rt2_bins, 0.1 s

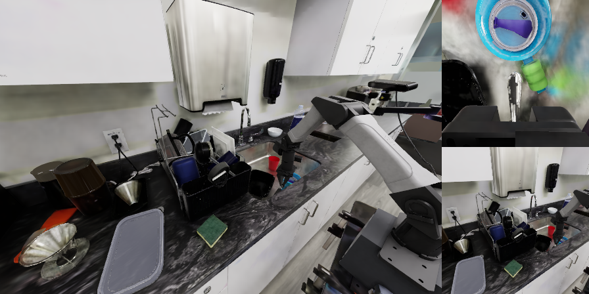R 382 -105 90, -6 -9 -99, -96 -25 8, 10. Camera 84 463 620, 75 -47 -47, -53 -84 -1

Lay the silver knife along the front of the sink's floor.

0 129 128 120 130 128 126 255
